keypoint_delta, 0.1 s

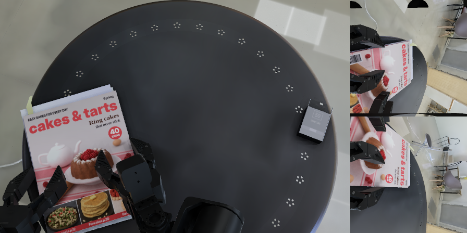R -122 914 228, -41 57 71, 89 11 44, 62. L -271 910 178, 17 59 79, 97 -26 -1, 62. Camera 941, 0 95 32, 100 0 0

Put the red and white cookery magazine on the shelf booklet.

R503499502501499498491500497 L492499496506497500497500501
